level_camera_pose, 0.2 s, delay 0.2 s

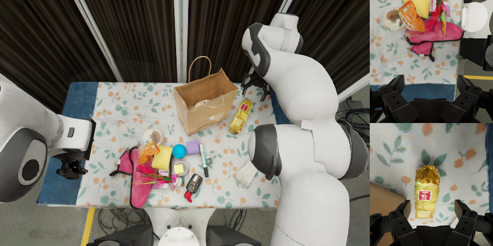R 294 768 451, -14 89 -44, 93 -4 -38, 70. L -290 562 137, 2 100 -1, 0 -1 -100, 85. Camera 873, -1 92 39, 100 1 0
R573692363486589456593496462070 L428641284502600499500499400085

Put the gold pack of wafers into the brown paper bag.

R571693364478587456590500456070
